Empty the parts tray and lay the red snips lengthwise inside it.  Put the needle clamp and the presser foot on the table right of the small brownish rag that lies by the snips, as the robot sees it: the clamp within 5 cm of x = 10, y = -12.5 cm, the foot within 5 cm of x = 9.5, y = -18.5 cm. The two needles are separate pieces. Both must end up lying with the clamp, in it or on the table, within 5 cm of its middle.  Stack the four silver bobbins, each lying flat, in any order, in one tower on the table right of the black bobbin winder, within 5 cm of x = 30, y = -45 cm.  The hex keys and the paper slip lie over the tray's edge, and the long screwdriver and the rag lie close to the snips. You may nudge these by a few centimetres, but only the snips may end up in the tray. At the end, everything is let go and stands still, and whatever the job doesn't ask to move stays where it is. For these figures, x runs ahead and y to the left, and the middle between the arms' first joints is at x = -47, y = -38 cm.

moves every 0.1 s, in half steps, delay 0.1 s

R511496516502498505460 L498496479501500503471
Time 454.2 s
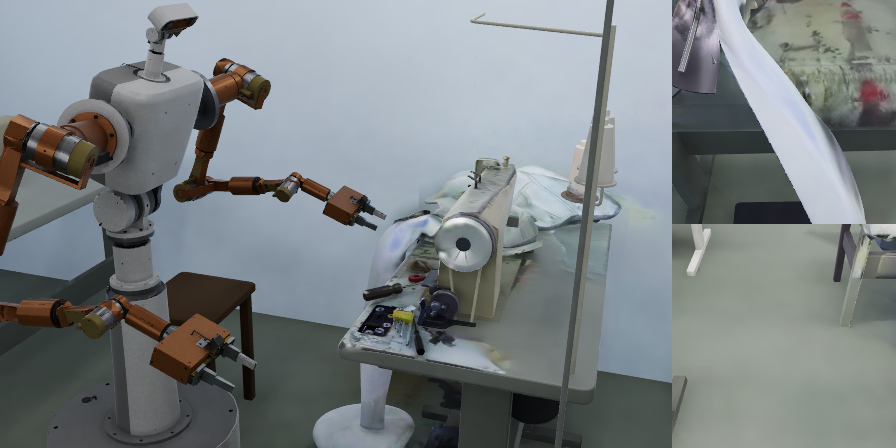C520 R455697568587536467466497406073e313686612 L531698787588538470466504406074e392687838

R526488535503496508460 L497494462501500507470
R536482547505494509479 L499488434503500512490e551524483
R541482555505494513494 L496484415504500515500e573532473
R545480557505494513500 L498478401506500516500
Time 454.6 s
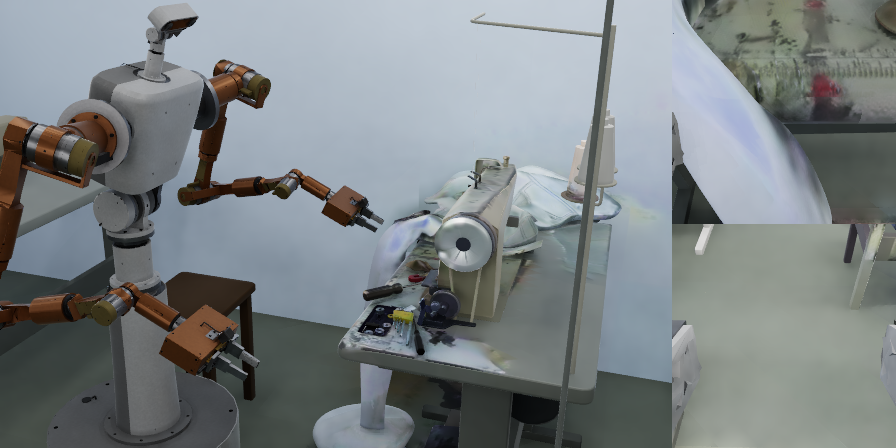C520 R461695575585545471469496405043e321689615 L530696774584546471466503406056e400690832

R547478558506494511500 L496478391505500518500
R546478560505492513500 L495474386505500518500e611532418
R546478560505492513500 L497474387505500519500e625522420
R545478557505494513500 L500474391505500518500
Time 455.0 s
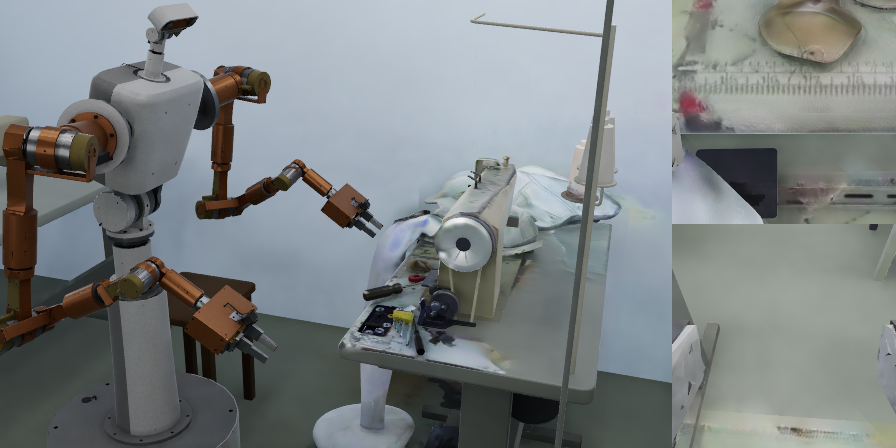C520 R470692589579557477474497403043e342695620 L528692749574562475466503406056e422696810

R544478559505494513500 L497472387505498518500
R546474560506492511500 L496472385505498519500e608486390
R546476560506492511500e599504489 L496472385505500519500e613476403
R544478559505494513500e599500483 L499470388506500516500
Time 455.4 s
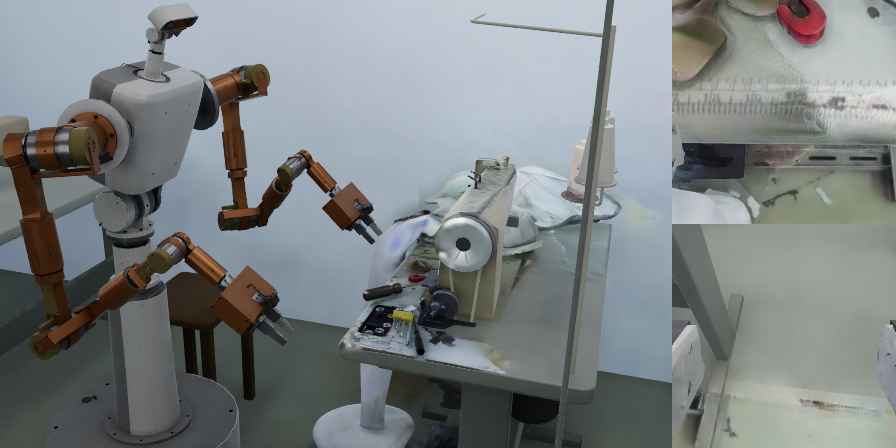C520 R478689600574565483479499402043e360697623 L526688728565573478466502406056e440694789

R543478556503494512500 L497472387505500518500
R538478547504494511500 L495474386505500519500e579448401
R531480540503496508500e568492489 L495472386505498519500e584440413
R517486521e535496474 L498472390505500518500
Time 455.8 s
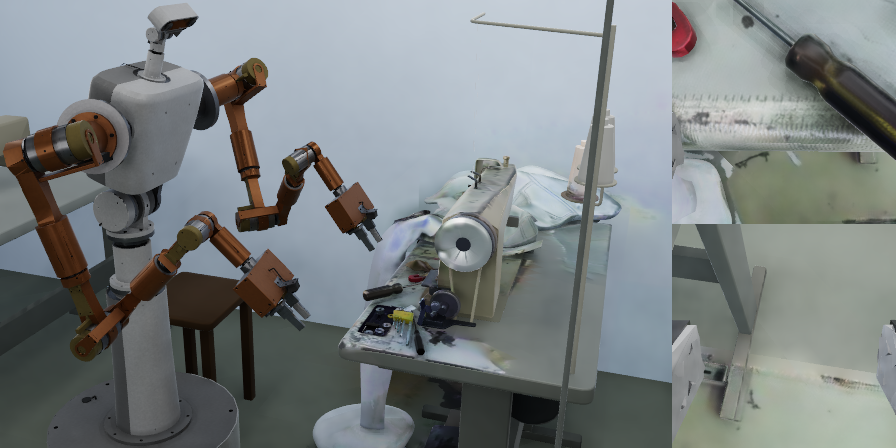C520 R485686610568572488483499402043e376696621 L524683701551584482466501406056e457682766

R507492505 L496476389505500518500
R504496502 L496486395504500515500e566434440
R505494504 L499492403502500510500e561438455
R503494503e506500476 L501506413502498505500
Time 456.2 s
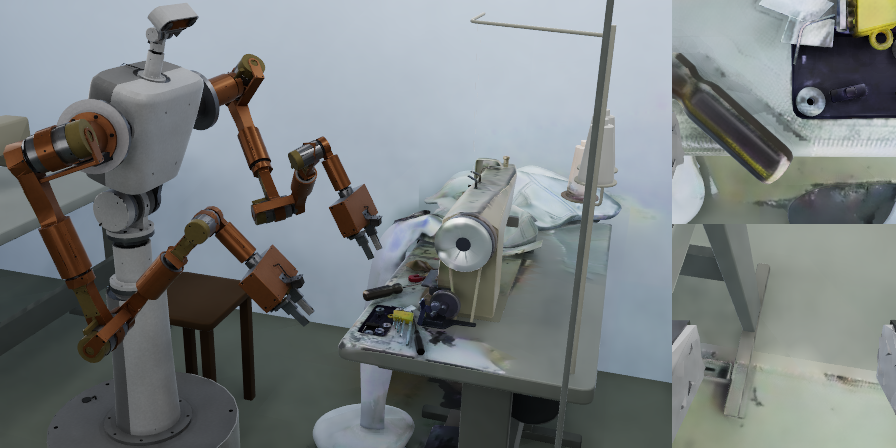C520 R485686610568572487482499402043e379696618 L523682679542590485466500406056e468670752

R503494503e506500472 L501516418502500505500
R503496499 L500516435e532460477
L502512451e529466484
L505514474
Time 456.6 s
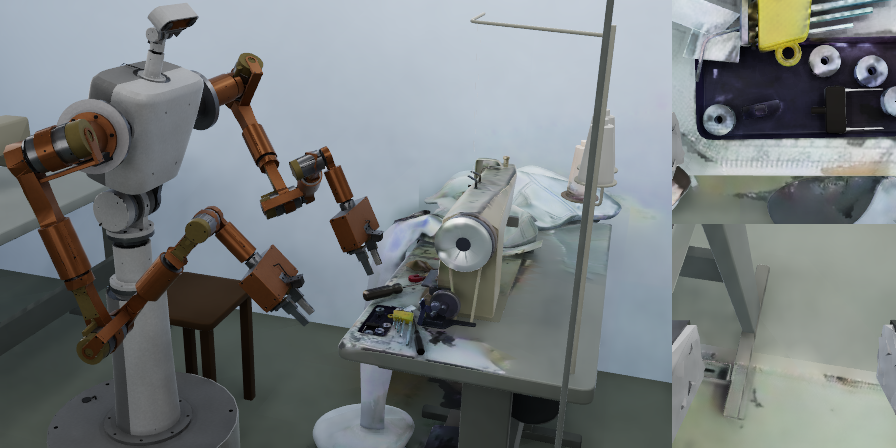C520 R485686610568572487483499402043e379696616 L522686667539591485465500406056e474663748

L504514491
L502510496e515494505
Re502500486 L503504499e517492505
Re501500487 L506500501
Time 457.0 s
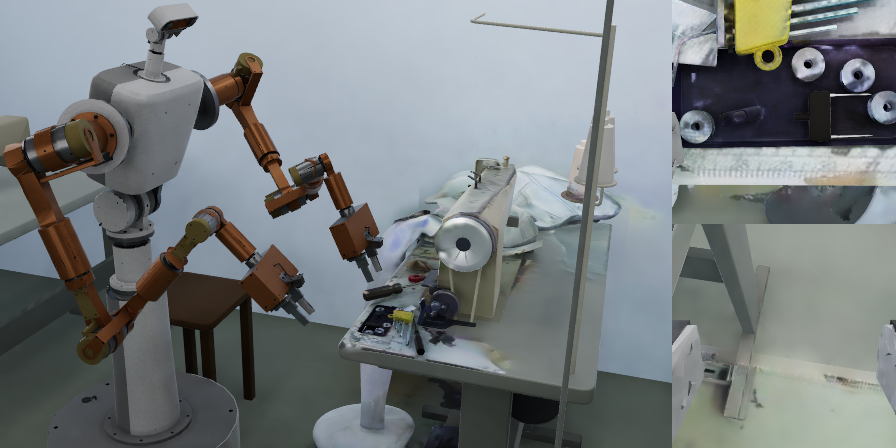C520 R485686610568572487482499402043e379696615 L522688666539591486465500406056e476662748

L503498497
hold
hold
hold
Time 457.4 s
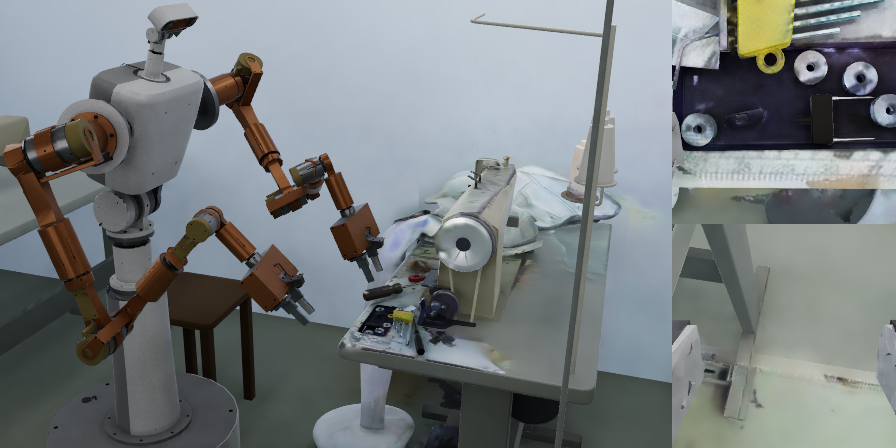C520 R485686610568572487482499402043e379696615 L522688665540591485466500406056e476661748

hold
L504516506503496508460
L507532510505492513460
L514556517506488520478
L516576522508484527494e539480511
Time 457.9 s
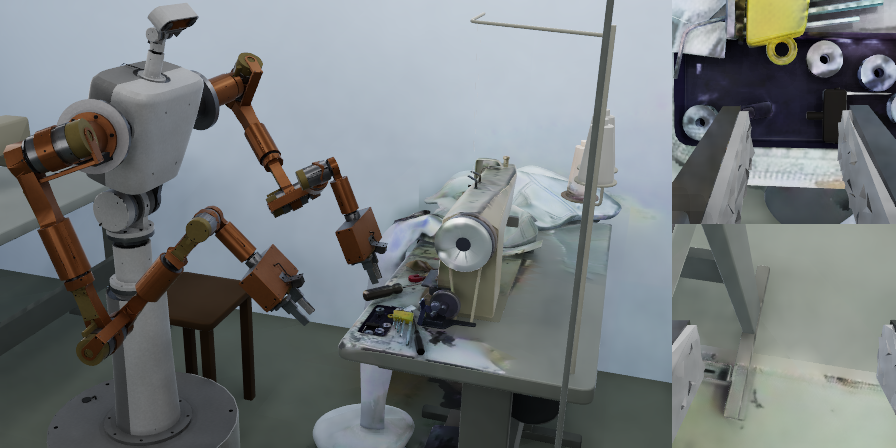C520 R485686610568572487482499402043e379696614 L524695667531595490471500404017e478660748

L514576517506486522500e539482515
L516568514504492515500
L505548509503496508500
L500530504
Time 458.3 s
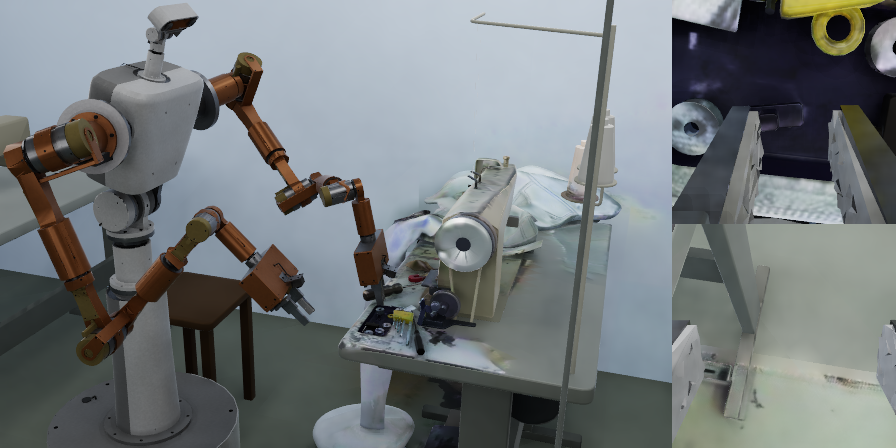C520 R485686610568572487482499402043e379696614 L526710671520598496478500402016e483658751

L500522504e518500519
L500516509e525498522
L505508509
hold
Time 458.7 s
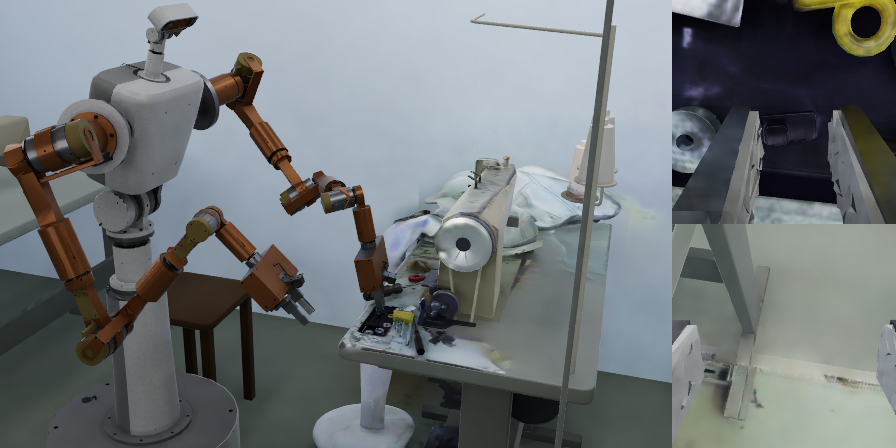C520 R485686610568572487482499402043e379696614 L527712672520598496478500402016e485658752

hold
hold
L499504502
L498508504
L498508504
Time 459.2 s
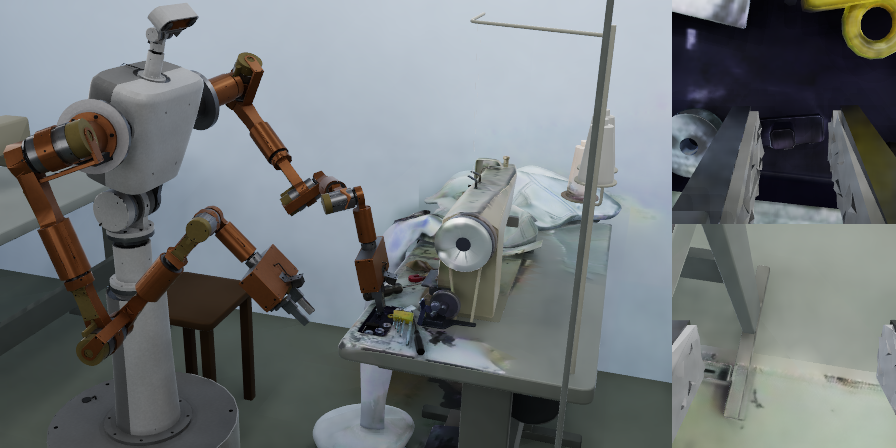C520 R485686610568572487482499402043e379696614 L526713672520598496478500402016e485658753

L499510502e518496514
L499512502e521494516
L502508505
L501506503
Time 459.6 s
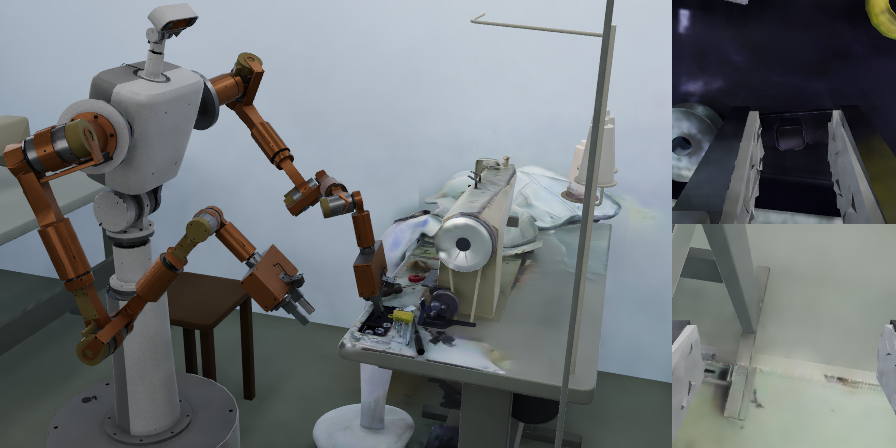C520 R485686610568572487482499402043e379696614 L526715672520598496478500402016e487658755

L502510501
L502508501e516494509
L501508503e519492513
L503510503
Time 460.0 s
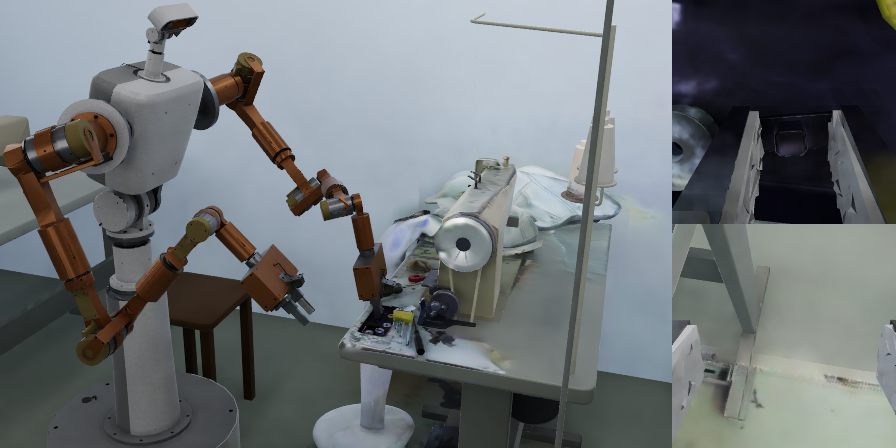C520 R485686610568572487482499402043e379696614 L526718673519598496478501402016e488658756

L502508501
L500504500500500500485
L500500500500500500485
L500500500500500500495e514492508
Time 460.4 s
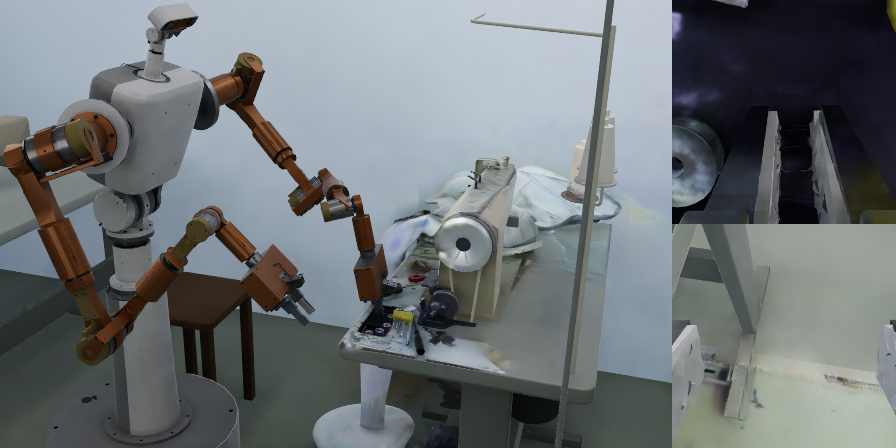C520 R485686610568572487482499402043e379696614 L526718673520598496478500402007e490657757

L502500501500500500495e514492508
L504500502500500500495
hold
hold
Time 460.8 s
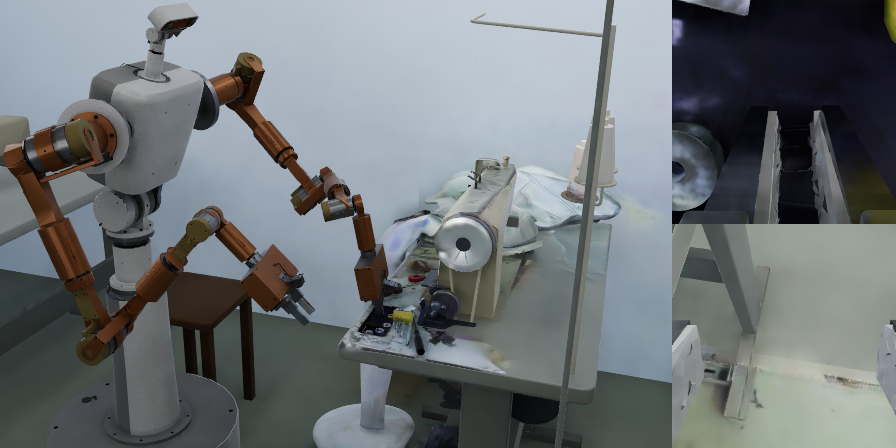C520 R485686610568572487482499402043e379696614 L526718673520598496478500402007e490657757

hold
hold
hold
L500482500
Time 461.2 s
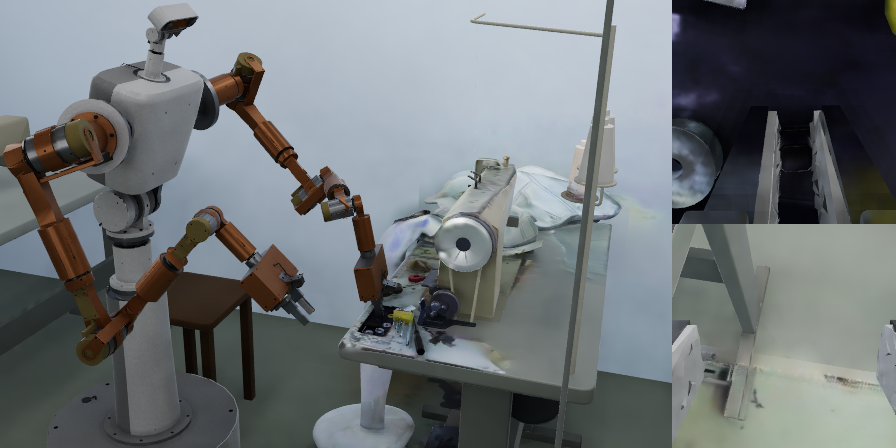C520 R485686610568572487482499402043e379696614 L526718673520598496478500402007e491656757

L500462500
L501438507
L502418510
L516444553
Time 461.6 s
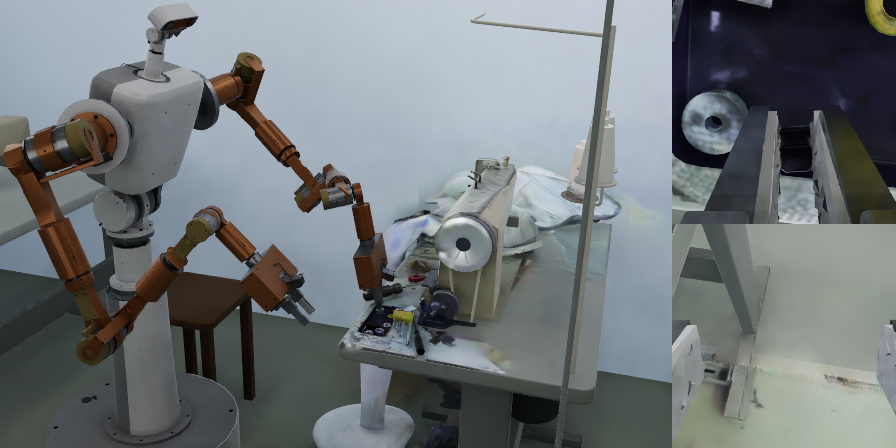C520 R485686610568572487482499402043e379696614 L526704676520598495477500403007e496656763

L525476596e542524588
L530498616e537532604
L530500616
L529504613
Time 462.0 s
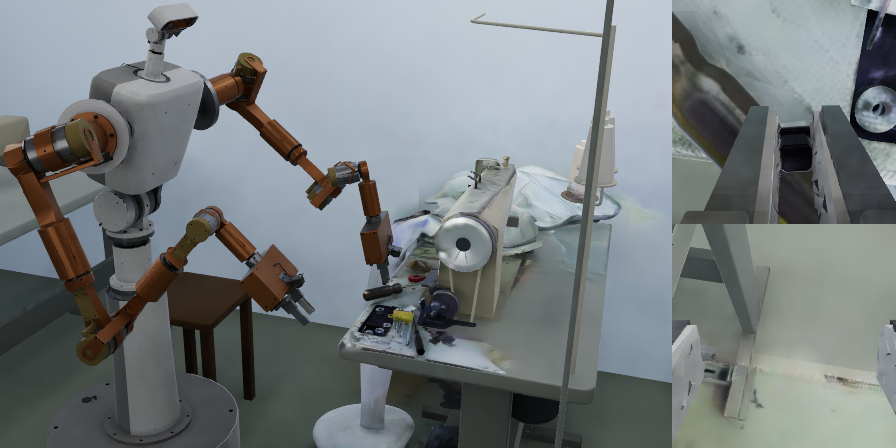C520 R485686610568572487482499402043e379696614 L533702699520598495478500403007e501660779

L530508611
L518534573
L509558539e480534541
L502550516e479528519
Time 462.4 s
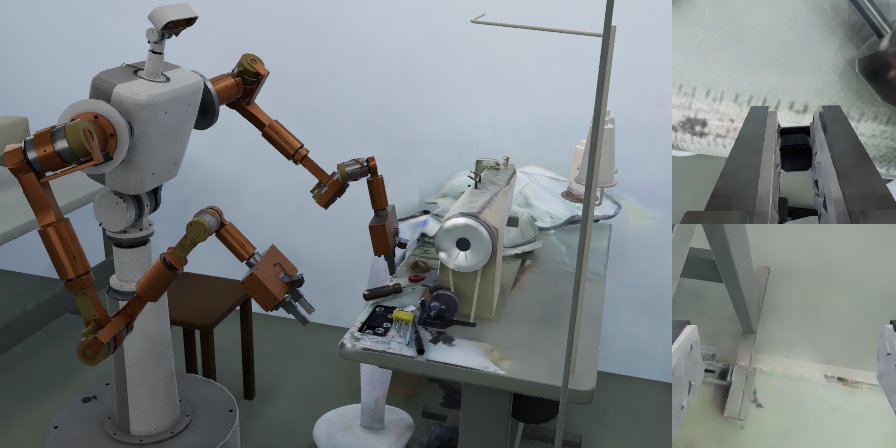C520 R485686610568572487482499402043e379696614 L536708712520598496478500403007e502664791

L499536506
L497524501
L498516499
L500508500500500500514
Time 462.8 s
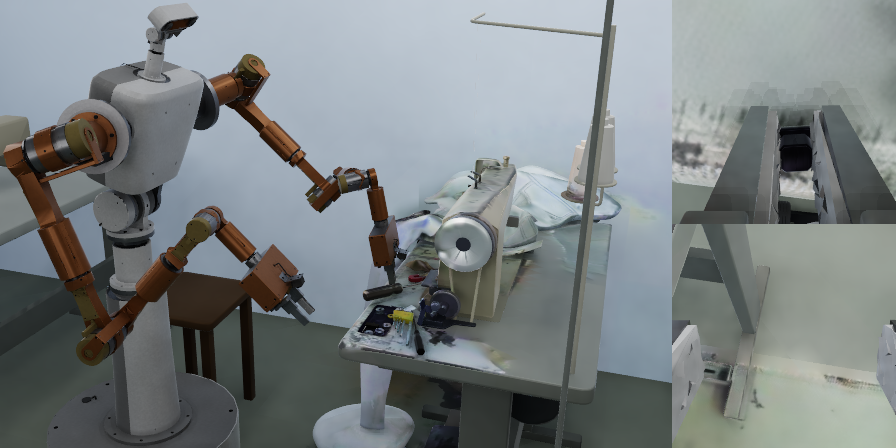C520 R485686610568572487482499402043e379696614 L536714713520598496478500402007e500667793

L500502500500500500511
hold
hold
hold
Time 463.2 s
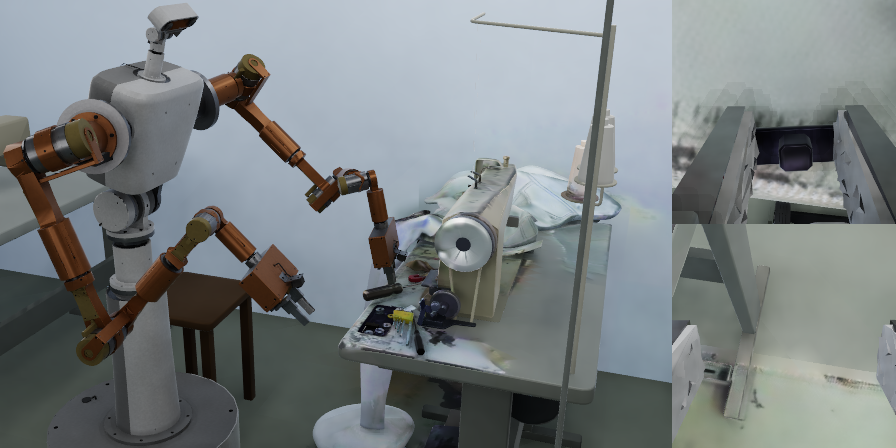C520 R485686610568572487482499402043e379696614 L536714713520598496478500402018e500667793

hold
L500482500
L500466500
L496450485499502497515
L491438470498502495515
L482462433496504489500
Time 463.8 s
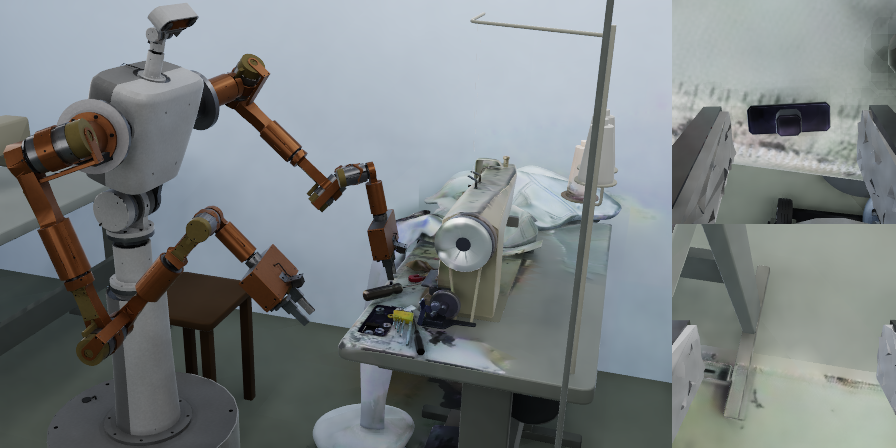C520 R485686610568572487482499402043e379696614 L535705710521598495477500403033e500665789

L475492404496508485500
L471500393495508482500
L470500395495506482500e464498423
L470500395496508485500e462494422
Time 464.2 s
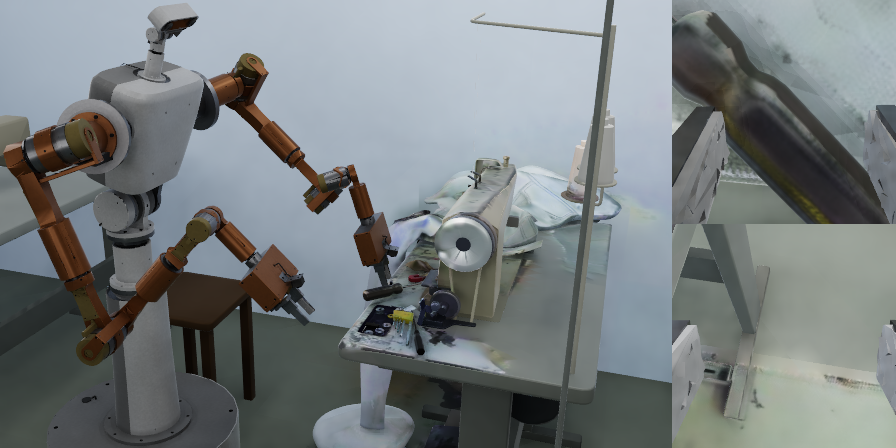C520 R485686610568572487482499402043e379696614 L530704689533594491473500404033e497663775

L470500395496508485500
L470500395495508482500
L470500395495508482500
L476514420497504488500
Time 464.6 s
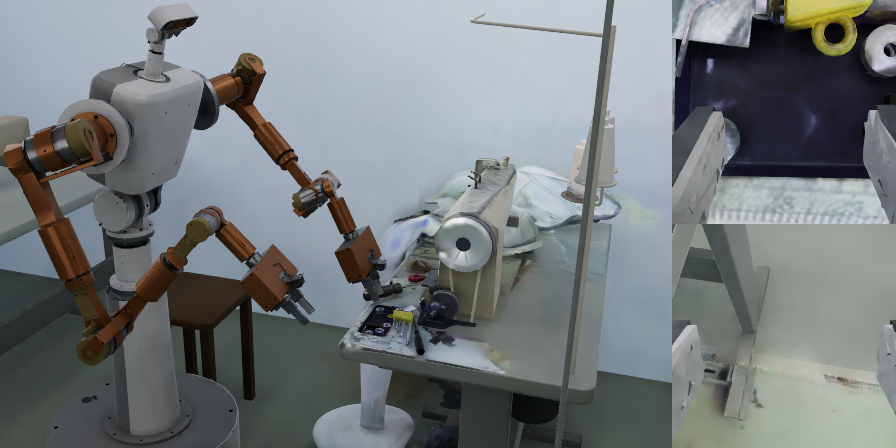C520 R485686610568572487482499402043e379696614 L523705666544589485467500405033e490661761

L482526442497504492500
L492530473e498490486
L497528497e510492502
L501520507
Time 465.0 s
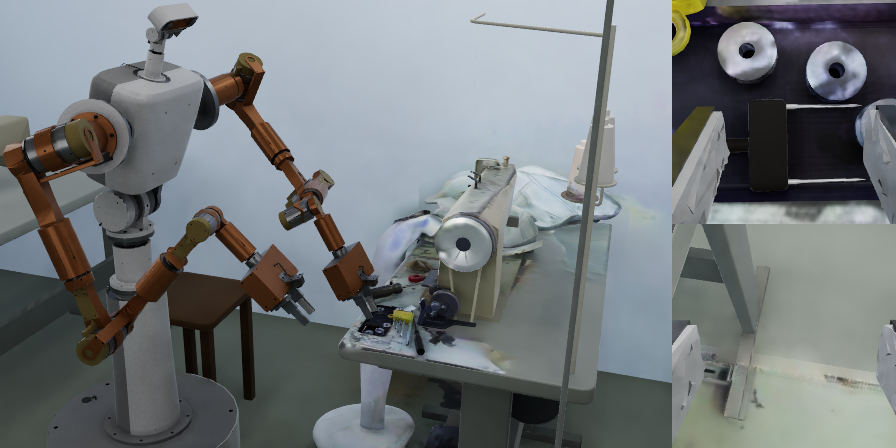C520 R485686610568572487482499402043e379696614 L521711659547587483466500406033e486659755

L503514508
L501508503
Le506494501
Le507492499
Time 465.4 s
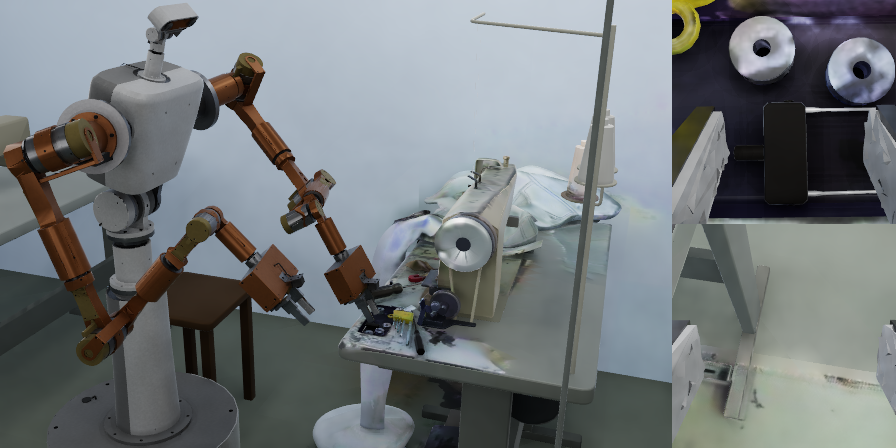C520 R485686610568572487482499402043e379696614 L521713660546587483466500406033e487659756

hold
hold
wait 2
L500504504
L501508507
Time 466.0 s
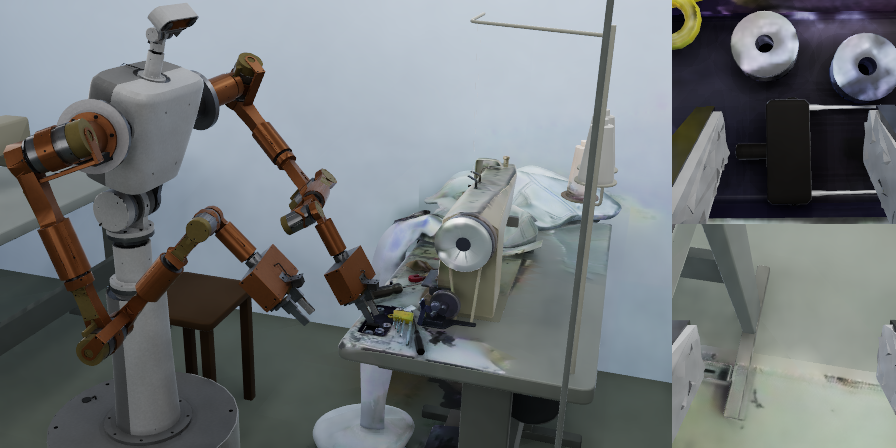C520 R485686610568572487482499402043e379696614 L522712660547587483466500406033e488659756

L501510507
L502506505
L502508501e515486500
L500510500e515484500
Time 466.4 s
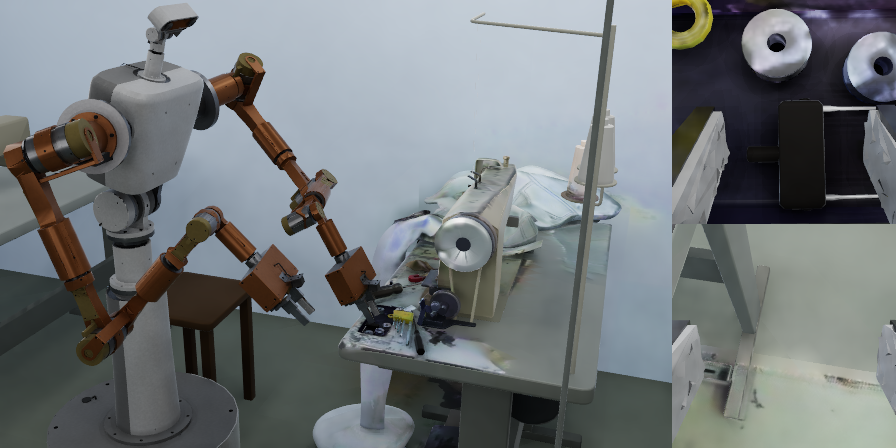C520 R485686610568572487482499402043e379696614 L521715661546587483466500406033e489659757

L503510503
L502506501
L499508502
L499510502
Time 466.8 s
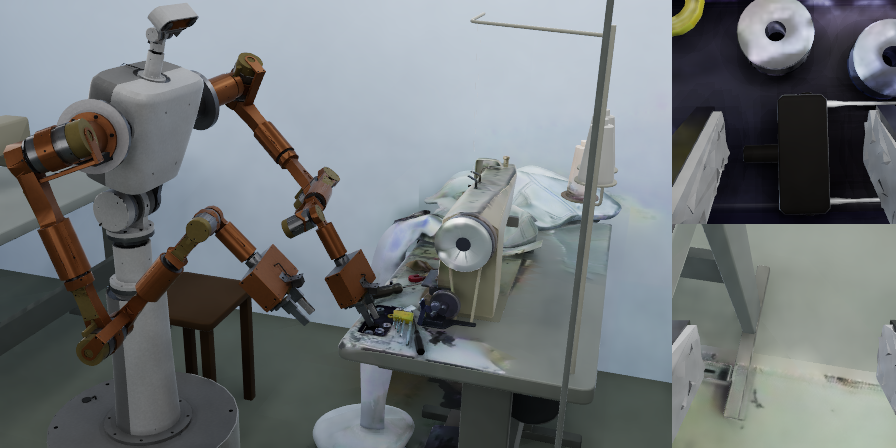C520 R485686610568572487482499402043e379696614 L522716661547587483465500406033e490657758

L500510500e509490500
L502506501e513486499
L502502501500500500481
L502500501500500500481
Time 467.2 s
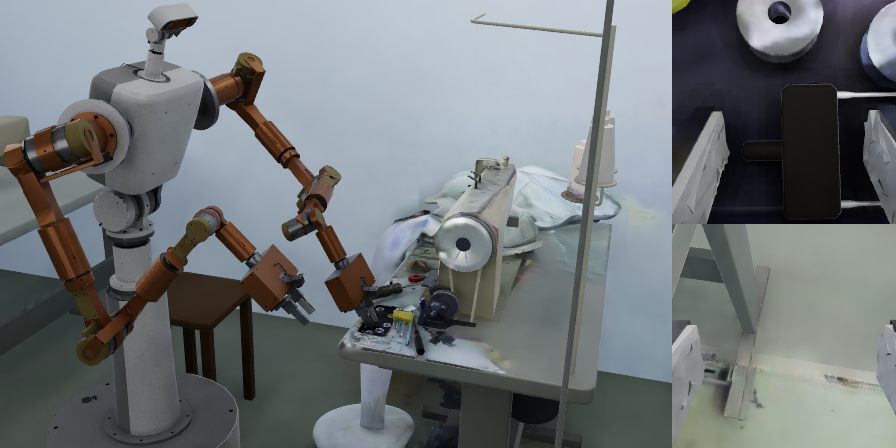C520 R485686610568572487482499402043e379696614 L522718661547587483466500406023e491657758

L500502500500500500492
L500500500500500500492
L500500500500500500492
hold
L500482500
L500462500
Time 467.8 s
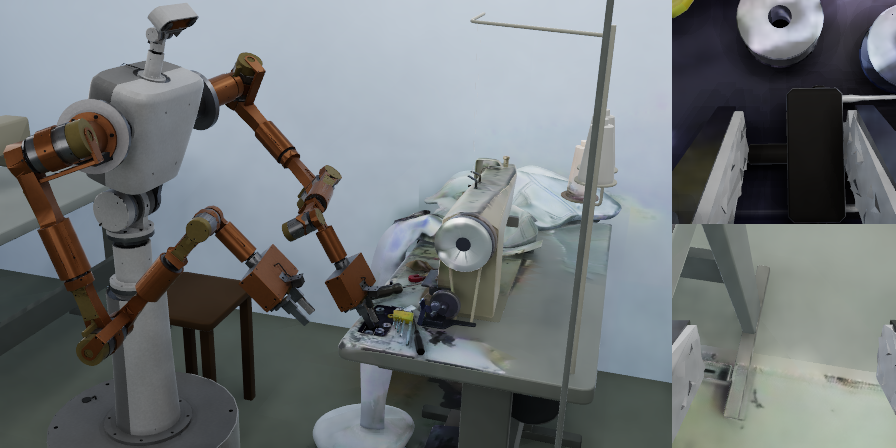C520 R485686610568572487482499402043e379696614 L522717661546587483466500406023e492656758

L502436505
L505416513
L519444556
L531478599
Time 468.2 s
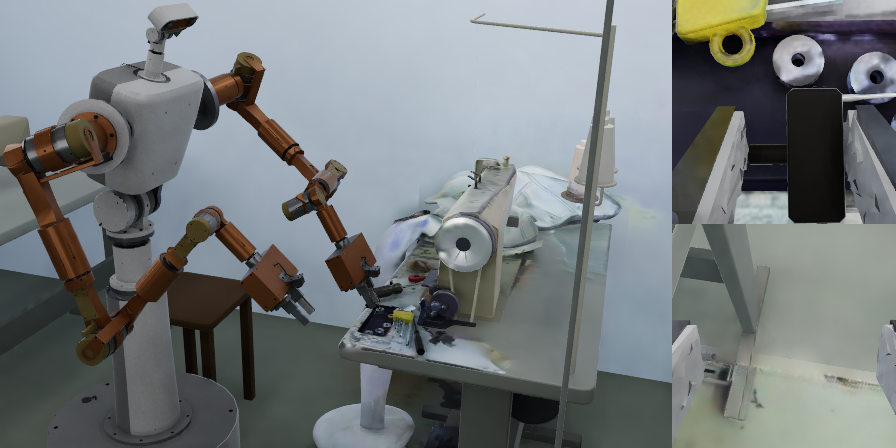C520 R485686610568572487482499402043e379696614 L524702669547587482465499406023e499654766

L538498617
L536500616
L535502618
L535504618e510530607
